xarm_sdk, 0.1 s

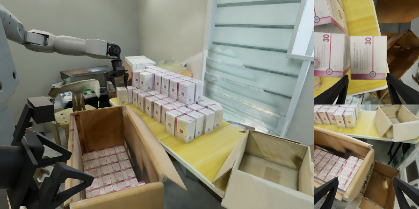R 350 -405 220, 76 37 -53, 44 -90 -1, 89. L 531 399 93, 3 -37 -93, -100 -8 -1, 60. Camera 407 -699 457, 28 87 -40, 95 -30 0
right.set_servo_cartesian([349.9, -405.2, 219.6, -179.2, -58.0, 25.3])
right.set_gripper_position(841)
left.set_servo_cartesian([530.5, 399.4, 93.4, -179.7, -22.1, -85.6])
left.set_gripper_position(568)

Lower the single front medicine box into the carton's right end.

right.set_servo_cartesian([349.8, -405.2, 219.5, -179.2, -58.0, 25.3])
right.set_gripper_position(840)
left.set_servo_cartesian([530.8, 397.8, 90.2, -179.7, -22.3, -85.5])
left.set_gripper_position(564)
